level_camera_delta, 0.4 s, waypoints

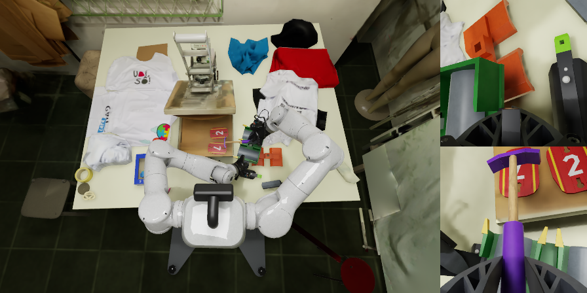R 152 1130 408, -54 83 -16, 7 24 97, 19. L 141 1237 299, 56 74 37, -24 57 -79, 10. Camera 1343, -1 95 32, 100 1 0

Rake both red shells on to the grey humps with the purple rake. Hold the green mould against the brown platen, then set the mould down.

R500500500500500500481 L505500508500492500490
